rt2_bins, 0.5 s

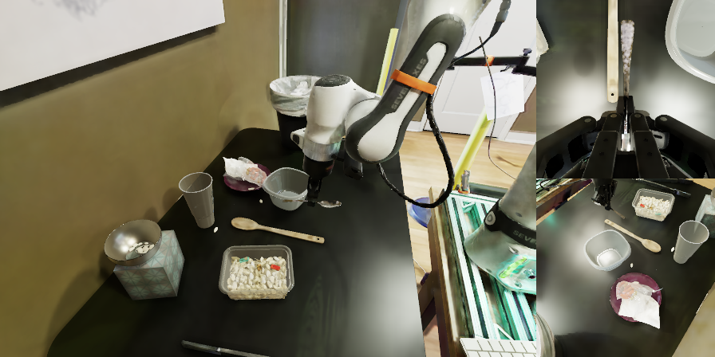R 460 5 135, 6 -1 -100, 13 -99 2, 6. Camera 350 561 641, 32 -73 -60, -93 -38 -4

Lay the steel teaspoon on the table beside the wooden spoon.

0 104 166 114 133 113 108 254
